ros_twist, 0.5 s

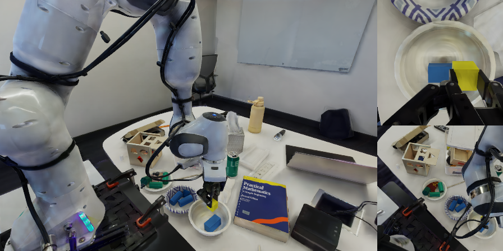R 380 -179 98, 1 -1 -100, 100 -6 1, 29. Camera -16 -470 649, 63 65 -44, 71 -70 -2

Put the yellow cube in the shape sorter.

twist: {linear: {x: 0.007, y: 0.104, z: 0.099}, angular: {x: 0.01, y: 0.00, z: 0.15}}
gripper: {position: 0.000}
